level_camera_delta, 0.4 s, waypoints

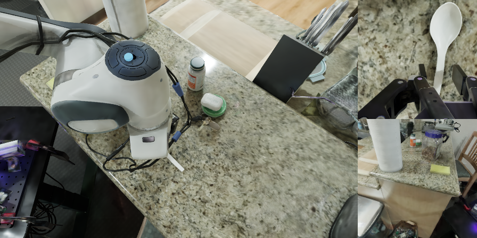R -60 572 207, 0 100 1, 68 -1 74, 38. Camera 596, -1 89 45, 100 1 0

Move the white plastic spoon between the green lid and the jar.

R502508502500504501499
